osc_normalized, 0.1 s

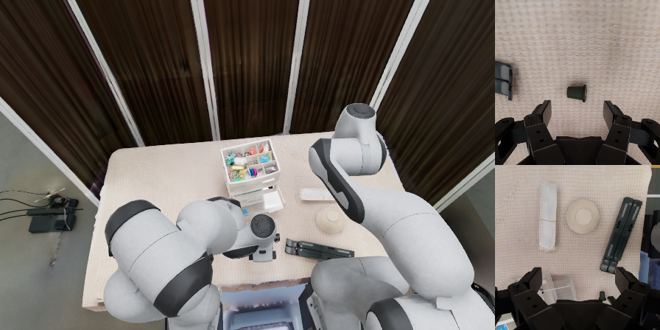R 328 -256 322, 0 2 -100, -100 2 0, 85. L 218 -7 81, 21 -1 -98, 4 100 0, 62. Camera -166 43 1182, 56 -2 -83, -7 -100 -3

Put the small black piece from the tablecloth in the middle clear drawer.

[0.000, 0.000, 0.000, 0.000, 0.000, 0.000, -1.00, 0.011, -0.006, -0.055, 0.000, 0.000, 0.000, -0.45]
